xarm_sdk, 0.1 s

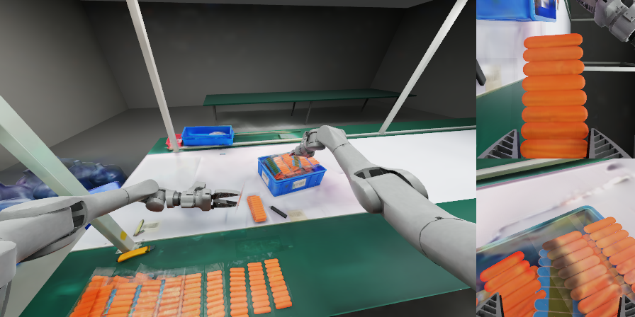R 836 -359 224, 69 -16 -71, -23 -97 0, 99. L 471 48 224, 12 -98 -13, 4 -13 99, 59. Base. Camera 54 24 733, 83 3 -56, 2 -100 -2
right.set_servo_cartesian([835.8, -358.9, 223.5, -179.9, -45.2, -13.2])
right.set_gripper_position(702)
left.set_servo_cartesian([470.6, 48.5, 223.7, 97.6, 1.2, 6.9])
left.set_gripper_position(421)
base.move(0.0, 0.0, 0.0)

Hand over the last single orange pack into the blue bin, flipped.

right.set_servo_cartesian([835.7, -359.1, 223.3, -180.0, -45.2, -13.1])
right.set_gripper_position(709)
left.set_servo_cartesian([483.1, 62.2, 250.5, 93.0, 6.5, 10.9])
left.set_gripper_position(379)
